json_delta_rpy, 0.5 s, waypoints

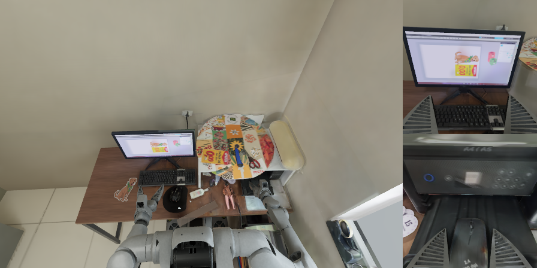R 479 -445 63, 76 0 -65, 0 -100 0, 73. L 364 247 328, 93 -3 -37, -2 -100 3, 119. Camera -126 -26 1398, 63 -3 -77, -5 -100 -1

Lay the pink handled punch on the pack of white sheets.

{"right": {"position": {"x": 1.8, "y": 1.2, "z": 1.3}, "rotation": {"roll": 0.0, "pitch": -0.3, "yaw": 0.9}, "grip": 0.62}}
